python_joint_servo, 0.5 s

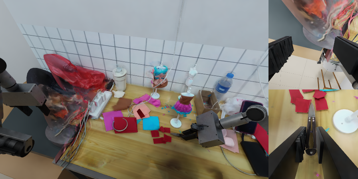R joints 106 -62 -85 -99 69 81 -49, 440 -266 34, 14 55 -82, 97 -25 0, 17. L joints 38 83 -99 -111 -24 148 -33, 482 440 170, 8 0 -100, 1 -100 0, 72. Base. Camera 128 2 648, 73 0 -69, 0 -100 1
right.servo_j([1.847, -1.077, -1.487, -1.733, 1.209, 1.418, -0.852])
right.gripper.move(0.017)
left.servo_j([0.668, 1.448, -1.721, -1.941, -0.416, 2.585, -0.570])
left.gripper.move(0.072)
base.move(0.000, 0.000, 0.000)

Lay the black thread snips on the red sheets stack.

right.servo_j([2.057, -1.162, -1.545, -1.988, 1.110, 1.659, -0.463])
right.gripper.move(0.000)
base.move(0.000, 0.000, -0.001)
